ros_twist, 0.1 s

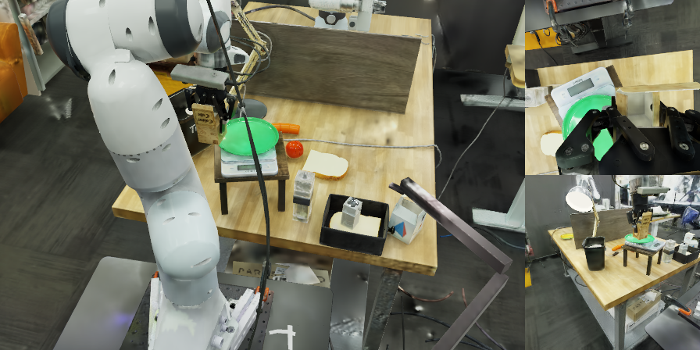R 445 71 261, -20 3 -98, 18 98 -1, 57. Camera -565 -254 1017, 74 14 -66, 19 -98 0

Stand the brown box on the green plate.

twist: {linear: {x: 0.089, y: -0.090, z: 0.006}, angular: {x: 0.00, y: 0.00, z: 0.00}}
gripper: {position: 0.057}
